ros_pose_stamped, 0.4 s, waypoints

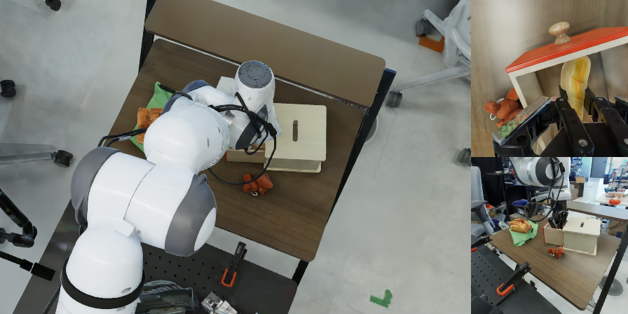R 634 -14 63, -3 -1 -100, 99 10 -3, 26. Camera 173 -187 1412, 28 13 -95, 43 -90 0
pose: {position: {x: 0.6341, y: -0.0142, z: 0.0629}, orientation: {x: -0.671, y: -0.741, z: 0.013, w: 0.008}}
gripper: {position: 0.0260}

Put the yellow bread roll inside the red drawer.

pose: {position: {x: 0.6392, y: -0.0129, z: 0.0609}, orientation: {x: -0.658, y: -0.753, z: 0.001, w: 0.002}}
gripper: {position: 0.0257}
